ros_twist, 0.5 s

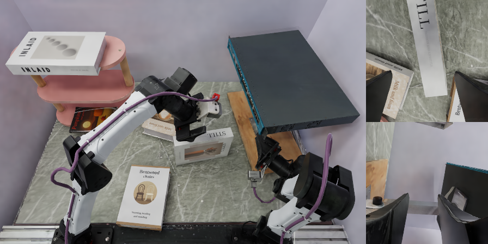R 321 -322 138, 73 69 -3, -13 19 97, 39. L 319 -70 220, 8 -57 -82, -100 -2 -8, 87. Camera -89 -44 844, 57 1 -82, 0 -100 -1

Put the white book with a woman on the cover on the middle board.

right_twist: {linear: {x: 0.001, y: -0.004, z: -0.002}, angular: {x: 0.01, y: 0.02, z: -0.03}}
right_gripper: {position: 0.040}
left_twist: {linear: {x: 0.018, y: -0.018, z: -0.012}, angular: {x: 0.00, y: 0.03, z: 0.04}}
left_gripper: {position: 0.087}
